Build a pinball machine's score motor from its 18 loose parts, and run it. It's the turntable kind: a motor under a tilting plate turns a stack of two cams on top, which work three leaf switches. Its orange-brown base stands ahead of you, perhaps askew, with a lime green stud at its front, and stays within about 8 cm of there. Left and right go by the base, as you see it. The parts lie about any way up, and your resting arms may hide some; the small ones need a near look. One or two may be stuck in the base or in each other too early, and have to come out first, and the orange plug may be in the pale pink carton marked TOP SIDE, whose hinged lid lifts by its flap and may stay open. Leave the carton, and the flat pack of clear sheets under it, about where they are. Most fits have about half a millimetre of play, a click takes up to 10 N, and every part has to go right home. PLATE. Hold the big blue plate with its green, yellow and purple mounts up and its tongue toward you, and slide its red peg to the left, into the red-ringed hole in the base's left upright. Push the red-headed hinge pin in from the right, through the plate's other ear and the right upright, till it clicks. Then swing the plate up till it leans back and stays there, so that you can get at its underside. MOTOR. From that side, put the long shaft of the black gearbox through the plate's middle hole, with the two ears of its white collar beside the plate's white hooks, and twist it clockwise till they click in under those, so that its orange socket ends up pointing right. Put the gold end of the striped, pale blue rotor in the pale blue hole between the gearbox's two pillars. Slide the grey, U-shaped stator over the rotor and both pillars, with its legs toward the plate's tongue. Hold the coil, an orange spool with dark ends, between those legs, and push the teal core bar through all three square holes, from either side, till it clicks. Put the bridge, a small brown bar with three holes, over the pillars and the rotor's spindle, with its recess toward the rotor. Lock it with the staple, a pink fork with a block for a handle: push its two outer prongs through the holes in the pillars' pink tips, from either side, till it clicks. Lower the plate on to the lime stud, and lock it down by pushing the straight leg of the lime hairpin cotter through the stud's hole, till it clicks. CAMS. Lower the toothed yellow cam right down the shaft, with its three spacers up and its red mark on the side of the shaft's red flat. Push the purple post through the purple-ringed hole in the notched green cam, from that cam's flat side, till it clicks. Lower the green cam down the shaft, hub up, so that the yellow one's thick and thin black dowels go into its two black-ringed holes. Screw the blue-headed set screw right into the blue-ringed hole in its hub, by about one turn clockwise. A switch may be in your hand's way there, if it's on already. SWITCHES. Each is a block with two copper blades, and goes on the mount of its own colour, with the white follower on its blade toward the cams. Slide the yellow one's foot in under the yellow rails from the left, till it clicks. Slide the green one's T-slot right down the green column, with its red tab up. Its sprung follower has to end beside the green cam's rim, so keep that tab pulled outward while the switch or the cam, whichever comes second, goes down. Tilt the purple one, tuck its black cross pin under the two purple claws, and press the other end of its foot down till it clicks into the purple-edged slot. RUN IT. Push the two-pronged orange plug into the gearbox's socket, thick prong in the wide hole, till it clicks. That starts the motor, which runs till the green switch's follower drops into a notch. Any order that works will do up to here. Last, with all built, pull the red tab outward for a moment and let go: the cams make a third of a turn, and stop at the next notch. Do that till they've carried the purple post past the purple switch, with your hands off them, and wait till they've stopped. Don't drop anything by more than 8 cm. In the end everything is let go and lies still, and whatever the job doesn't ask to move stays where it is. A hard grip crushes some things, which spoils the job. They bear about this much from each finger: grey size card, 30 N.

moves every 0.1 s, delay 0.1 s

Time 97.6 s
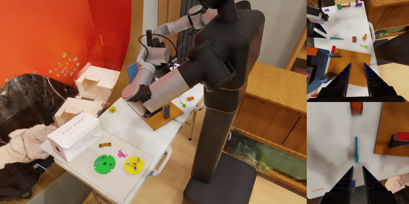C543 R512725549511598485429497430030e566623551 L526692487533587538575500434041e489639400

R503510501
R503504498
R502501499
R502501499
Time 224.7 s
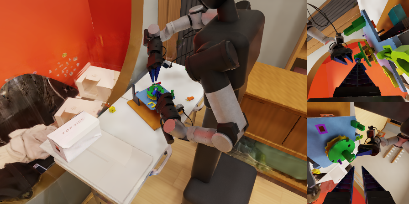C543 R504683484505558418556431455024e564623549 L507693479474501597454588487000e572659375

R493517489501493493500
R496515492501496495500
R497510494501499497500
R499506499
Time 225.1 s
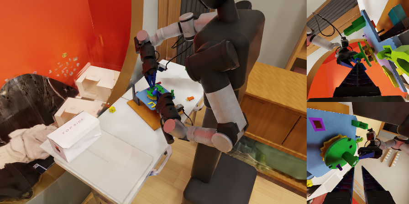C543 R502689479518557420553426459024e551626532 L507693479474501597454588487000e572659375

R500502499
hold
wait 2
R500502498
R500503496501500501500
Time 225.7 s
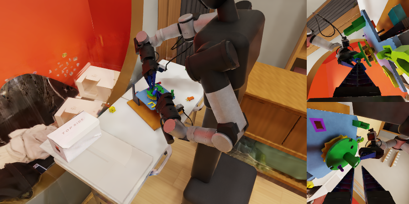C543 R502690479518557420553426459024e550627530 L507693479474501597454588487000e572659375

R501505493e505502507
R503507492
R503506490
R502506490
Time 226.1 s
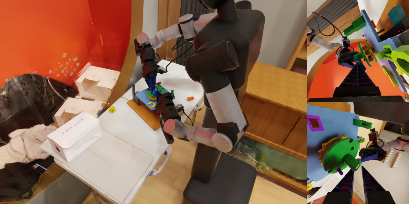C543 R502692476518558421553427458024e551627531 L507693479474501597454588487000e572659375

R502505492
R502505493
R503504494
R502504496
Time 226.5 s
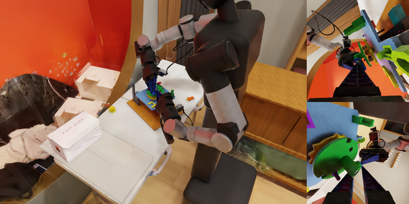C543 R503694473518558421554427458024e551628531 L507693479474501597454588487000e572659375

R501502498
hold
R501501499500501499476
R500501500500501499476
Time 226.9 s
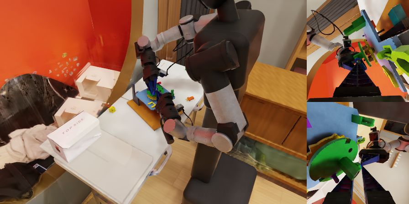C543 R503694473518558421553427458020e551629531 L507693479474501597454588487000e572659375

R501501501500500500485
R501501500500500500485
R500501500500500500485
R500500500
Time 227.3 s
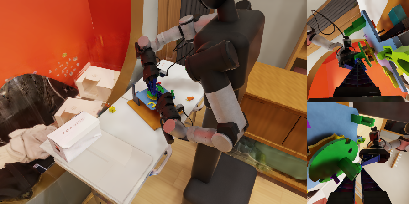C543 R503694473518558421553426458015e552629531 L507693479474501597454588487000e572659375

hold
hold
hold
hold
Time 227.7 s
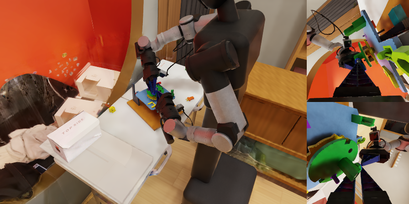C543 R503694473518558421553426458015e552629531 L507693479474501597454588487000e572659375

L501500493
L503500487
L505501478499501496500
L508500474499503493500e495484472
R500500499 L505495473497507482530e477477455
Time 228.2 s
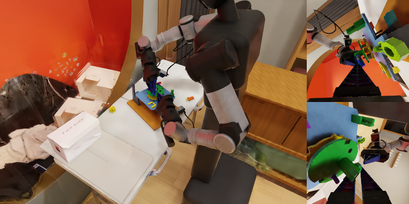C543 R503694473518558421553426458015e552629531 L508693472475502597458590487000e571656369

R499501497 L504491476495511471530
R498502495 L500482480496512470521
R497502493 L498480482497512471500
R498499490 L494477486497512472500
